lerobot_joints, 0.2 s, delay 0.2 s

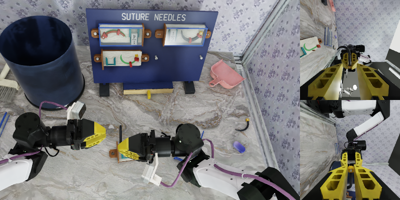R joints 31 89 30 59 -60 -90, 224 1 199, -3 100 -1, 1 1 100, 11. L joints -18 89 29 61 69 -92, 266 61 201, 7 -100 0, 1 0 100, 29. Camera -1 2 841, 51 -11 -85, -4 -99 11
{"right_j1.pos": 31.3, "right_j2.pos": 88.7, "right_j3.pos": 29.8, "right_j4.pos": 58.9, "right_j5.pos": -60.2, "right_j6.pos": -89.7, "right_grip.pos": 12, "left_j1.pos": -18.4, "left_j2.pos": 89.0, "left_j3.pos": 29.4, "left_j4.pos": 60.8, "left_j5.pos": 69.0, "left_j6.pos": -91.5, "left_grip.pos": 31}

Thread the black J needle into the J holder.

{"right_j1.pos": 31.3, "right_j2.pos": 88.7, "right_j3.pos": 29.8, "right_j4.pos": 59.0, "right_j5.pos": -60.2, "right_j6.pos": -89.7, "right_grip.pos": 0, "left_j1.pos": -17.8, "left_j2.pos": 91.8, "left_j3.pos": 25.3, "left_j4.pos": 53.6, "left_j5.pos": 68.2, "left_j6.pos": -53.5, "left_grip.pos": 43}
